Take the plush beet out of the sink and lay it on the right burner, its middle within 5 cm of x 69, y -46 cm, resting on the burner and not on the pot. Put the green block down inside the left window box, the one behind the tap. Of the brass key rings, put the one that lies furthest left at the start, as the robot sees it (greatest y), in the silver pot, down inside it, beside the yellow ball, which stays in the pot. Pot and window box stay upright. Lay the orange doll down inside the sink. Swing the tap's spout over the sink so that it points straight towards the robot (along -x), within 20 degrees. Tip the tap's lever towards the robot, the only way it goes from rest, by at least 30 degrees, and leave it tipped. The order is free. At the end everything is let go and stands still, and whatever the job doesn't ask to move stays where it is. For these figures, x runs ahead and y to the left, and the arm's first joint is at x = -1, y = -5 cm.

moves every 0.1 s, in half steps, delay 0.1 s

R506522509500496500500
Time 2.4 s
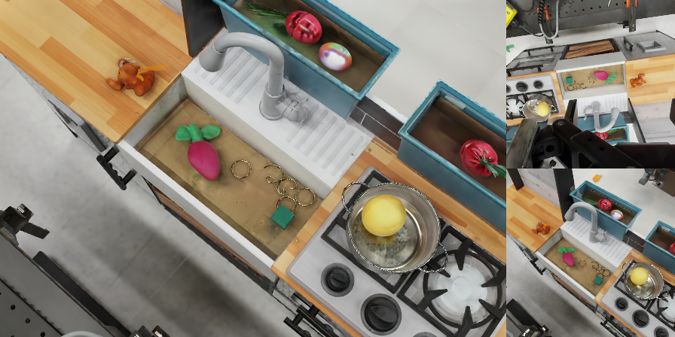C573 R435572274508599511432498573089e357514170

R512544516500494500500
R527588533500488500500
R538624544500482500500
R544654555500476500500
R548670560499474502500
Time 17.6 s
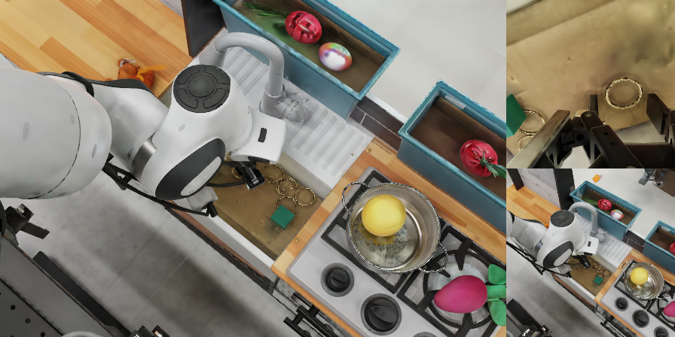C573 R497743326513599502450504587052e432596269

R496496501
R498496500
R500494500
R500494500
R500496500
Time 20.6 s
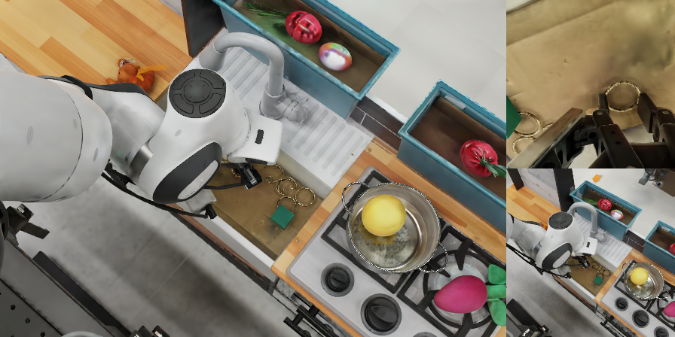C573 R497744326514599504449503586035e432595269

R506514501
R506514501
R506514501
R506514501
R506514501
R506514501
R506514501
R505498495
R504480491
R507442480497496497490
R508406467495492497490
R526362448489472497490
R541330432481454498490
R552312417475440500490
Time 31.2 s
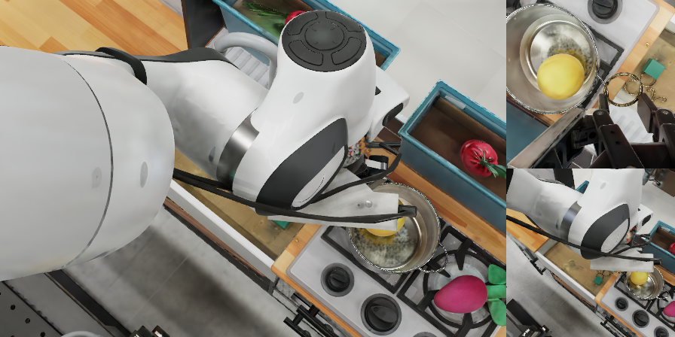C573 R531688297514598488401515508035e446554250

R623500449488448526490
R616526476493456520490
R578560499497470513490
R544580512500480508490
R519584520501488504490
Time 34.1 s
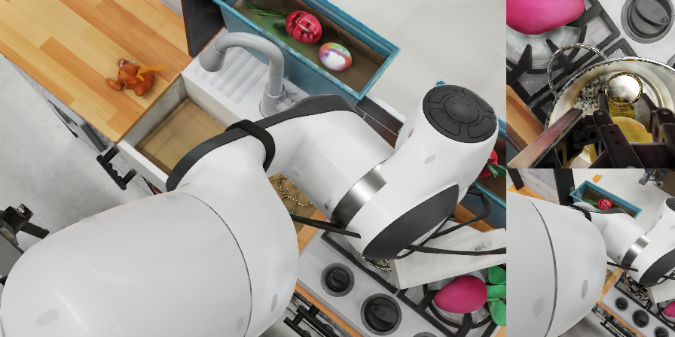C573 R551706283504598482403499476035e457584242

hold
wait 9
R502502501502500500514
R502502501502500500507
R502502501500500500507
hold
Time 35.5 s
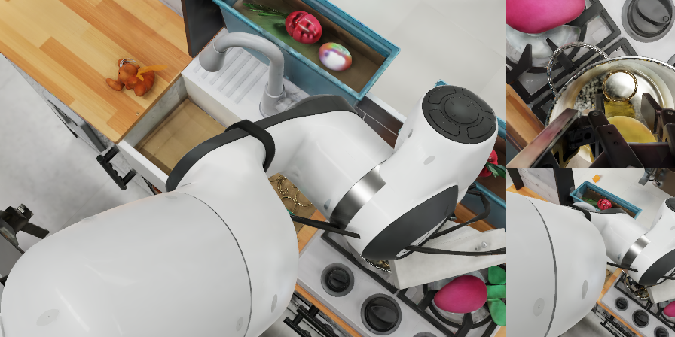C573 R551706283504598482403500476042e457584242

hold
hold
hold
hold
hold
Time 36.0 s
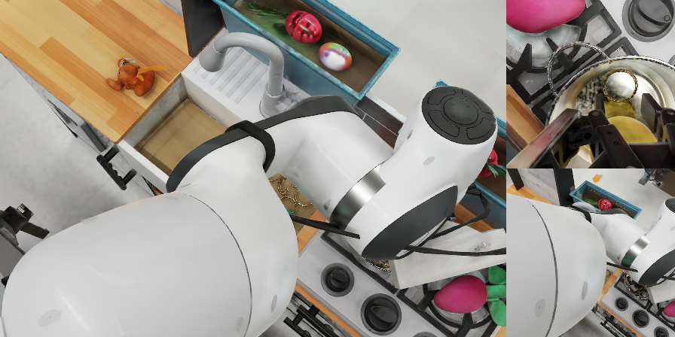C573 R551706284504598482403500476042e457585242

hold
R498482500
R497466503
R498440507
R496416509
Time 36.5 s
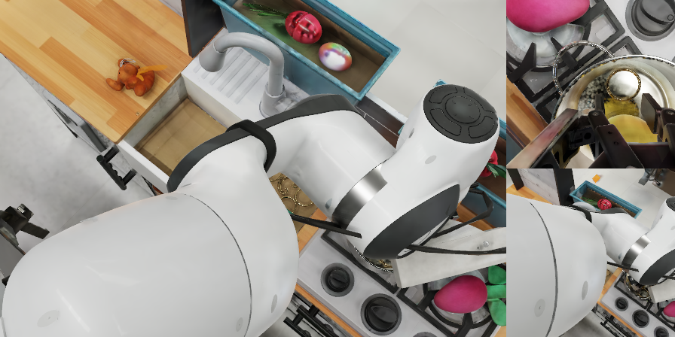C573 R552705284505598483403501476042e457584242

R484408510500510502500
R467412510500520500500
R440430507501544498517
R416444502501564494517
R402458502503584489513
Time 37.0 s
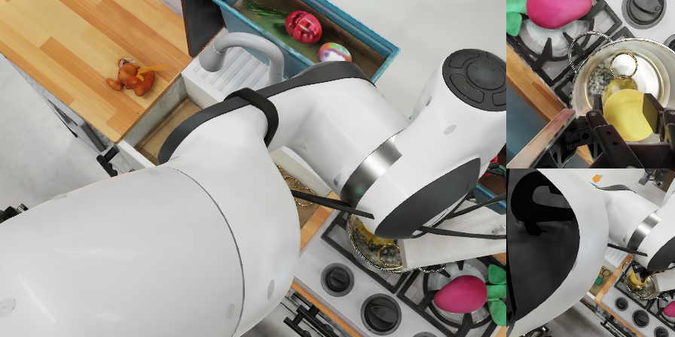C573 R552693289505599485401503488050e456576243

R397464499502594485500
R393472493504602483500
R392478489506604482500
R394486489506606482500
R396494488508606482500
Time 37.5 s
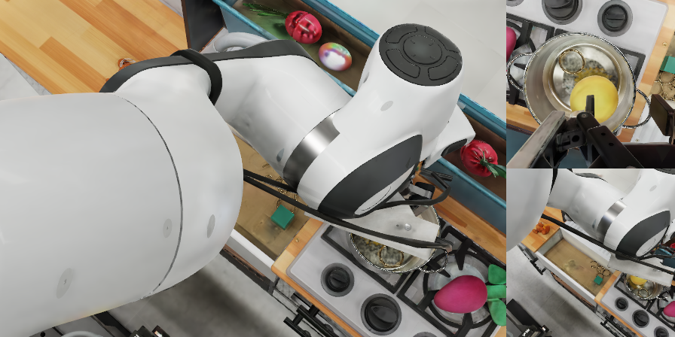C573 R538691294505599486411511544058e450562248

R403506491510606483500
R409516491510606483500
R420532493513608486500
R428542493514608488500
R441554496516606490500
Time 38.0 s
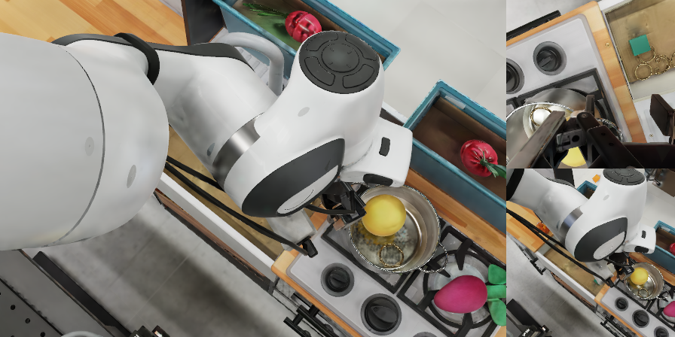C573 R524696298506599490457511590058e443557255

R452566497517606492500
R461580499517606494500
R467590500517606496500
R476592502516598498500
R483592506515590501500
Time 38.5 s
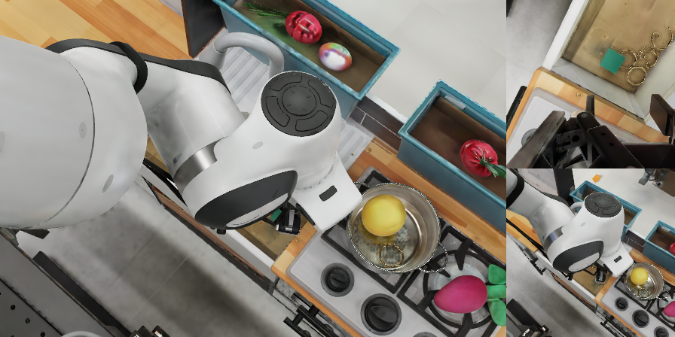C573 R515710301504600499521500598058e440563260

R498590515513574501500
R510588522511560501500
R514576517508540500500
R515564511506526499500
R512546505504516499500
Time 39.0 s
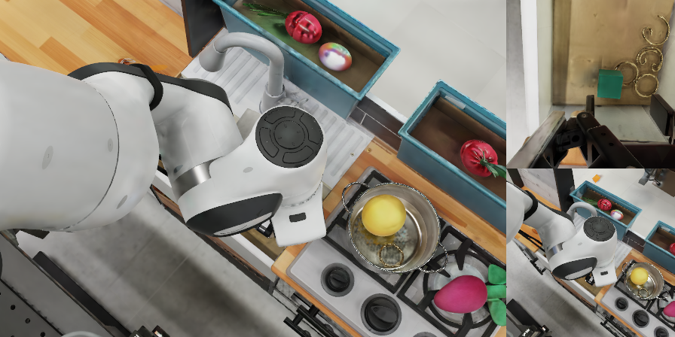C573 R514725303503600504556495582058e441576262

R511532501504512499500
R503512495504508499500
R493498487504508499500
R491492488502506500500
R490492486502506500500
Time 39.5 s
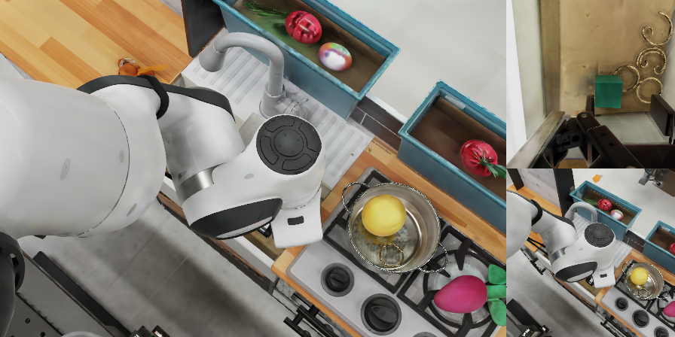C573 R515730304504600505559494580058e442582262

R490492486
R490492484
R488492484
R488492484
R488492484
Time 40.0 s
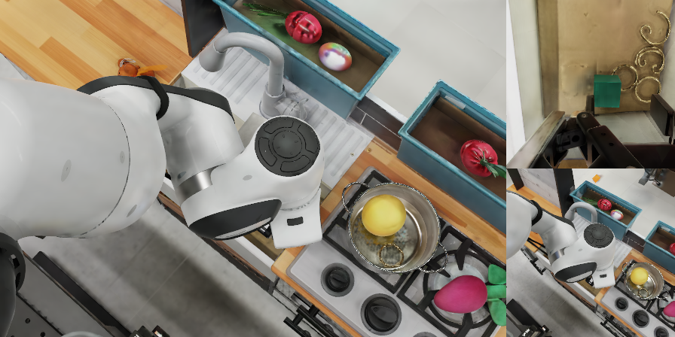C573 R515730304505600505560493580058e442582262

R489490488
R492490492
R495492495
R498496499
hold
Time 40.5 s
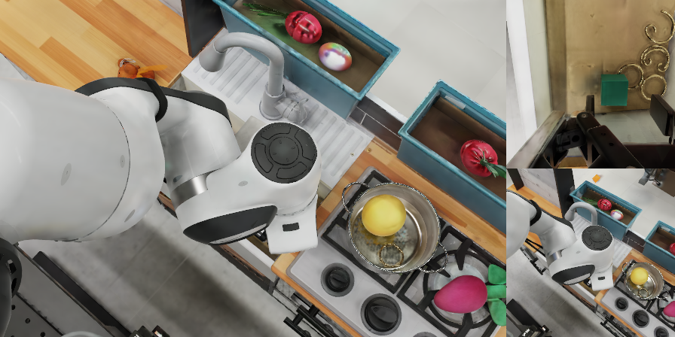C573 R513729302504600505561493579058e442579262

hold
R502504500
R502504500
R502504500
R502504500
R502504500
R502504500
R502504500
R502504500
R502504500
R502504500
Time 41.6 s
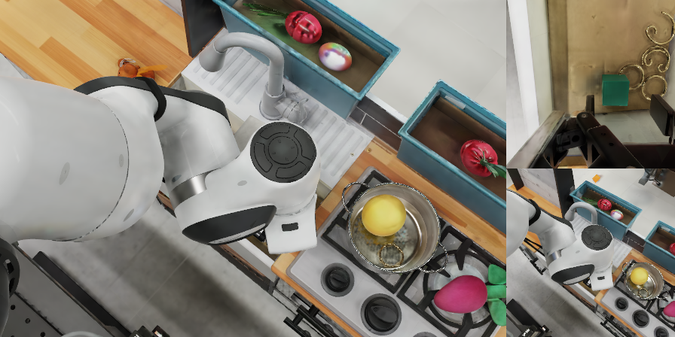C573 R513729302504600505561493579058e442579262

R502504501
R502502501
R504502501
R505500503
R505500503
R510510506499500502500
R515520509495500503500
R516538506492502508500
R516550504488502511500
R511558503490502509500
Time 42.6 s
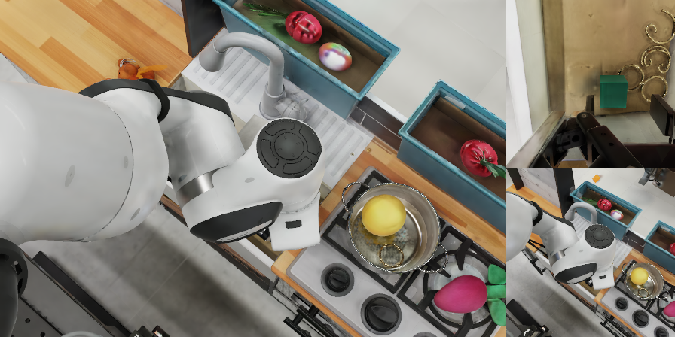C573 R514731303503600503562496578058e443582262

R509560504493500506500
R505552505
R503542505
R503524503499498502460
R500508502499500502460
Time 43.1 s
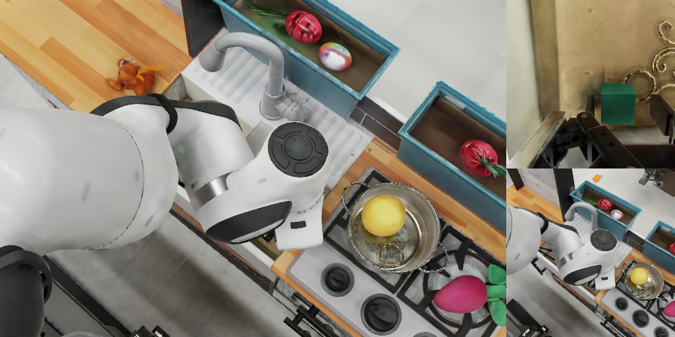C573 R515740303501600501563499578057e442593261

R498494499499500502460
R490488494499500502460
R490488492499500502466
R490488492499500502471
R490488492499500502471
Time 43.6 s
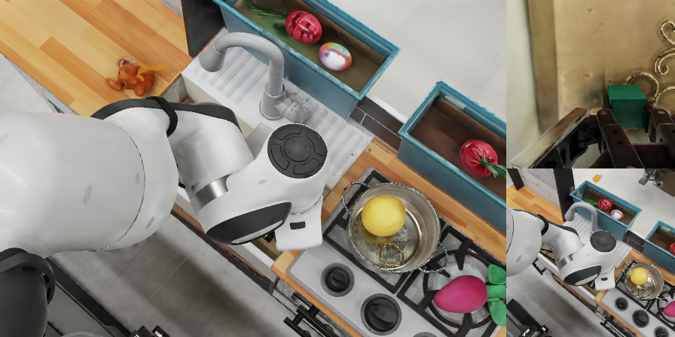C573 R515741303501600501562499578029e442594261

R490488492499500502471
R490488492
R490488494
R493490496
R494490499
R494494501
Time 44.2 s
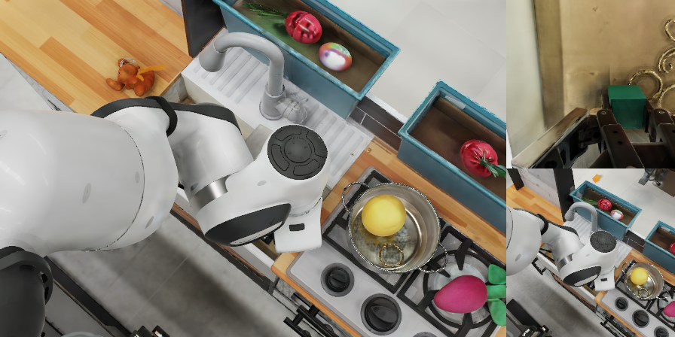C573 R514741302500600500563500578029e442593261

R497498503
hold
hold
hold
hold
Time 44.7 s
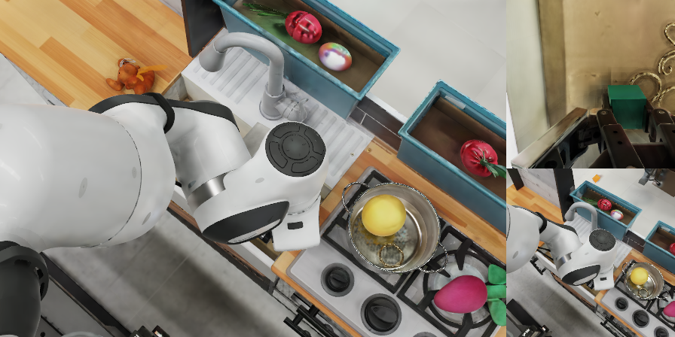C573 R513740302500600500563500578029e442591261

hold
hold
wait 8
R503484503
R506466507
R512422514504498499490
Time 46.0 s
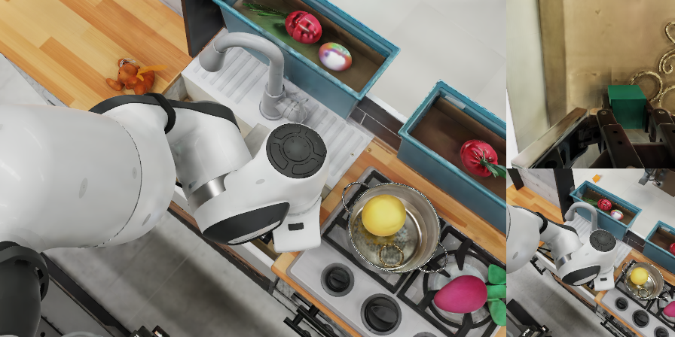C573 R514740302500600500562500578029e442590261

R514382521506498499490
R510336531515496494490
R503306536522496490490
R496292542525496486490
R488290544527496485490
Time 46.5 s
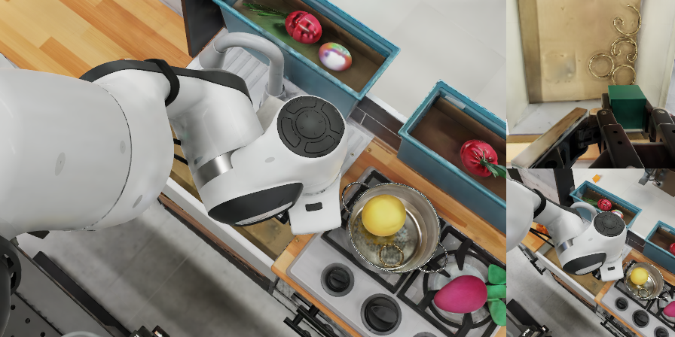C573 R521720309506600508561490579029e442577261

R487292547523498484490
R491296548519498485490
R498304552515500484490
R506312558513502485490
R519350569509504485490
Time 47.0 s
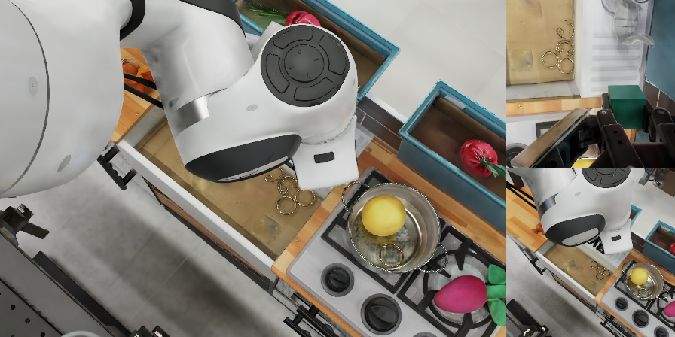C573 R526684322516596521557473577029e437554259

R532388579505506486490
R546440587500506490490
R566480599496506493490
R566530583496504493490
R565568564496504493490
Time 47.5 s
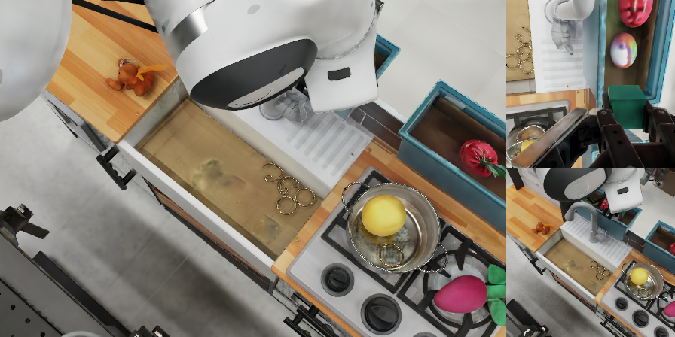C573 R531665338522594525557466575029e432550261

R553588539497504495490
R545590524497504495490
R539570517
R539550515
R534530512
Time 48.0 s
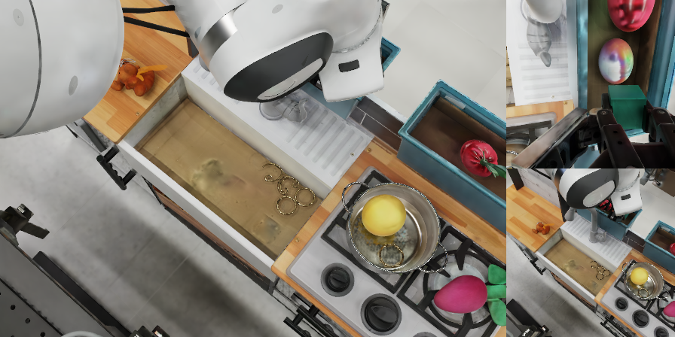C573 R536679344524594523557467575029e436567265

R529518509
R521508503
R516502496
R513498493
R511496493
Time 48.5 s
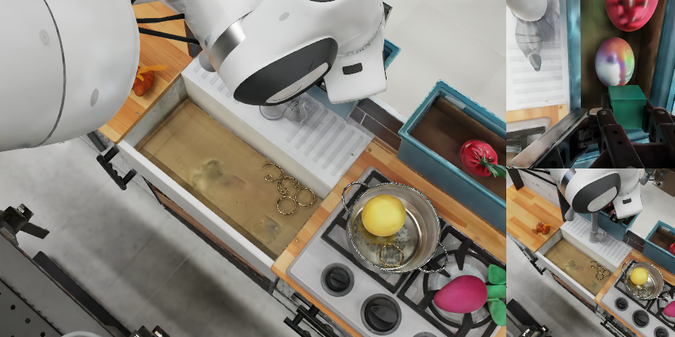C573 R538682346525594524556466575029e437573266

R511496493
R511496493
R511496493
R511496493
R511496493
R507496496
hold
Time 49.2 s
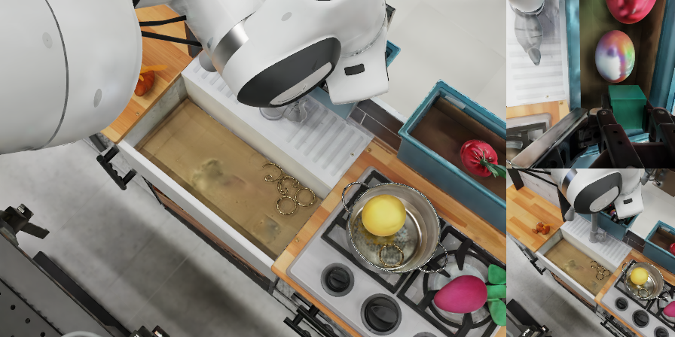C573 R540682345526594523557466575029e438573265

R499498504
R495500505
R495500505
hold
hold
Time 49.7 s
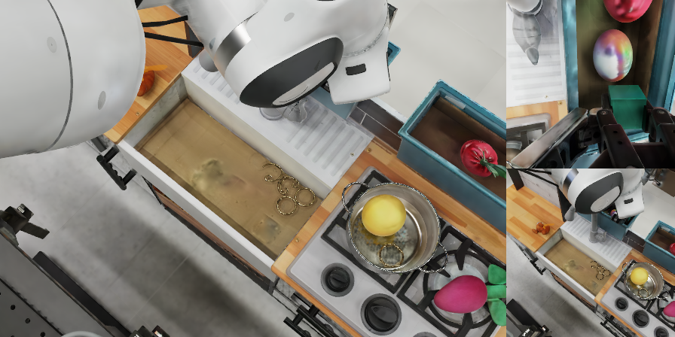C573 R540682345526594523557466575029e438573265

hold
hold
R501500498500500500514
R501500498500500500509
R501500498500500500509
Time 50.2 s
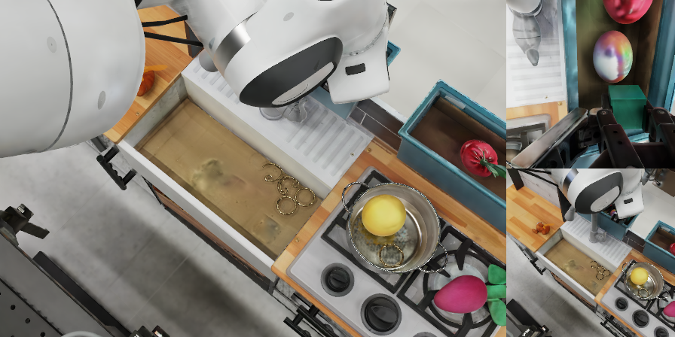C573 R540682345526594523557466575033e438573265

hold
hold
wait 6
R495484497
R490468494
R487442491
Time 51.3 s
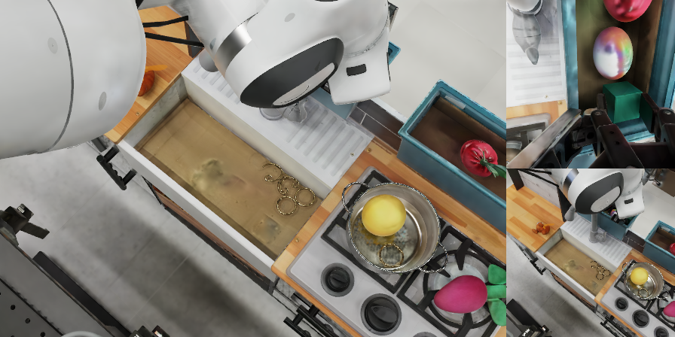C573 R540682345526594523557466574038e438572265

R480420486
R463420468502498501500
R447430451504498501500
R423464420518498498500
R400494395530498495500
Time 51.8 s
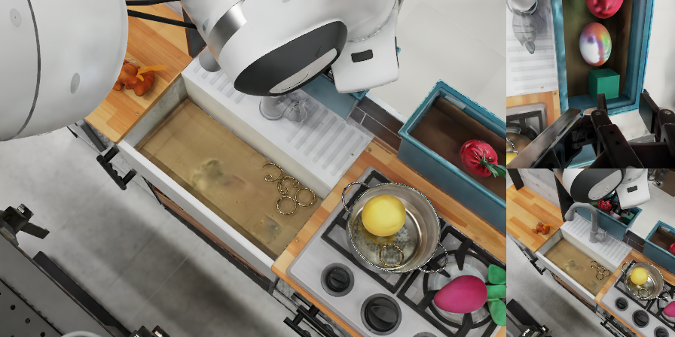C573 R539670344527592527557462573038e438562262

R394534386534496496500
R413534398524496496500
R427544405520496497500
R450528430514498497500
R453544435516500498500
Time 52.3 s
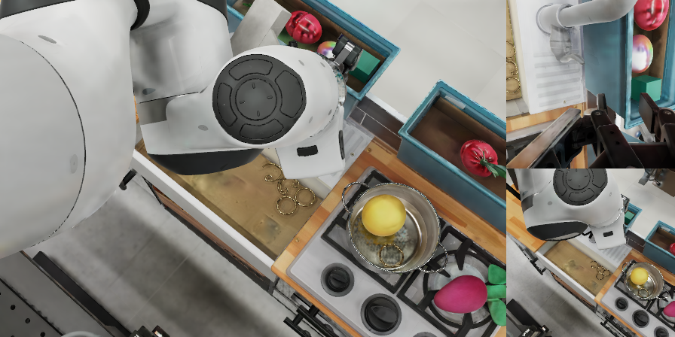C573 R527675331528585545554447565038e446551247

R456566439518500498500
R479588474514500499500
R508604506510500500500
R524602531
R531594552
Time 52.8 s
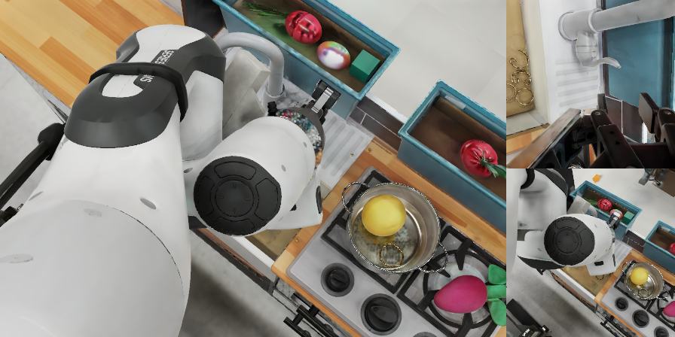C573 R522684326527580554554441560038e458559231

R527578551
R523568542
R518558524
R515550513
R510538500
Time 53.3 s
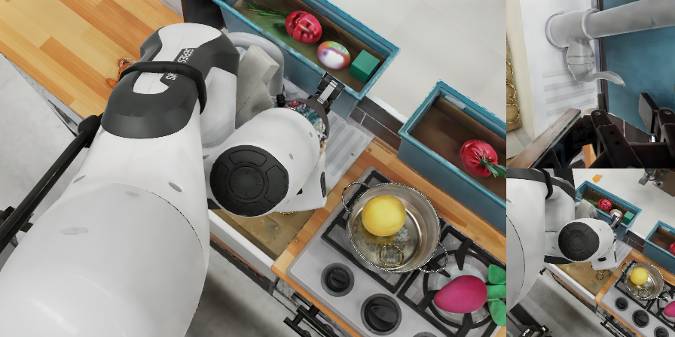C573 R525693334528578555554439558038e459571237

R502530493
R500526490
R498524490
R498524490
R498524490
R498524490
R496522493
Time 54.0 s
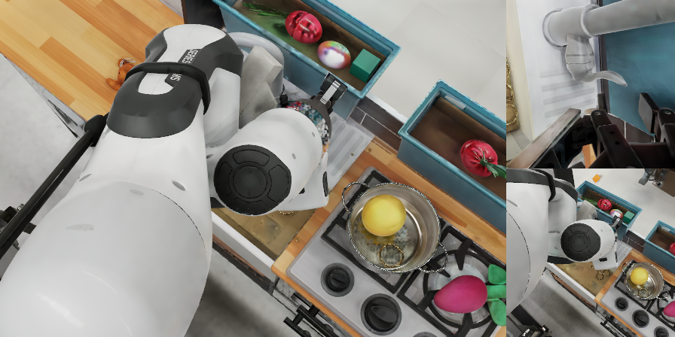C573 R526695334529578555554439558038e459573238

R497518497
R498510500
R500504502
hold
hold
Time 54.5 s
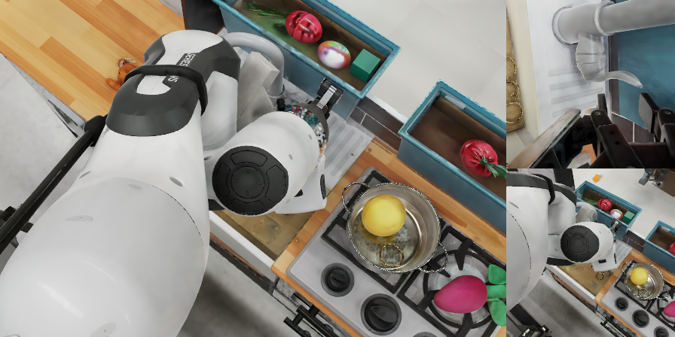C573 R526697333529579554553440560038e458574239

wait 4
R493498504
R490498509
R481498515
R472500521
R469500524
R469500524
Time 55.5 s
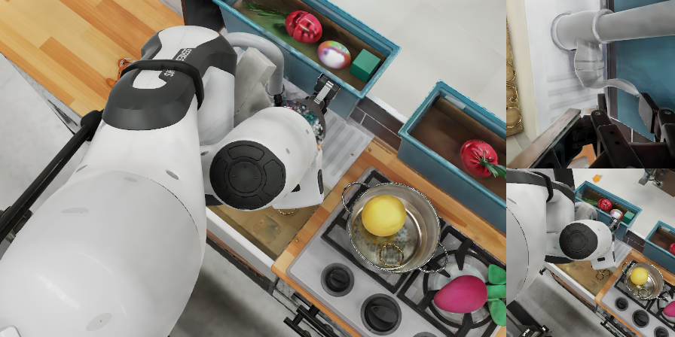C573 R524697335528579554553440560038e458574240

R473502515
R479502505
R480502486496506499500
R478502470494506501500
R471502458489504505500
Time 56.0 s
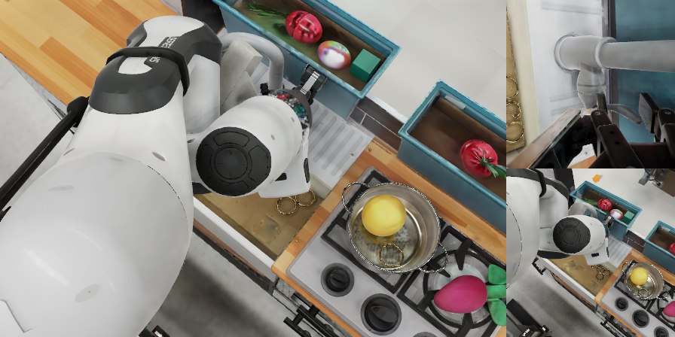C573 R520698338527580554554441560038e456574243

R465500449483502508500
R459500442478502512500
R452500440477500516500
R451502444477500516500
R454506446477500516500
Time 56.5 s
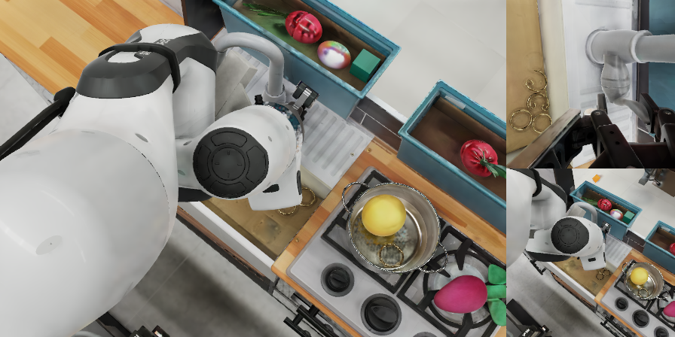C573 R516702332522586547557450565038e454570246

R459508452481500515500
R465508459484500512500
R471502468488502509500
R477498473491502506500
R480496478495502505500
